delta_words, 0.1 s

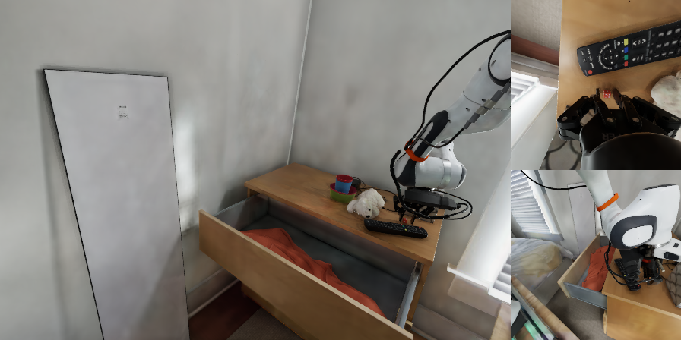R 633 488 845, 9 98 19, -91 0 40, 38. Camera 507, 3 36 93, 100 -7 0

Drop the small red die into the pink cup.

R left 1 away 5 tipaway 0 close 38
